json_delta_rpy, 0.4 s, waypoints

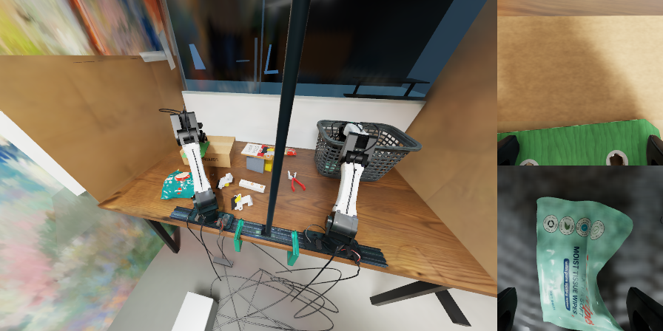R 513 -357 77, 14 -3 -99, -25 -97 0, 78. L 489 538 132, 61 4 -79, 9 -100 2, 89. Camera -296 9 621, 76 17 -63, 22 -98 0

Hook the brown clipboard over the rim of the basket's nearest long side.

{"right": {"position": {"x": 15.8, "y": 5.3, "z": 91.1}, "rotation": {"roll": -3.6, "pitch": -12.1, "yaw": -0.8}}, "left": {"position": {"x": -23.4, "y": -15.3, "z": 50.8}, "rotation": {"roll": -3.7, "pitch": -9.7, "yaw": 10.1}, "grip": 0.82}}
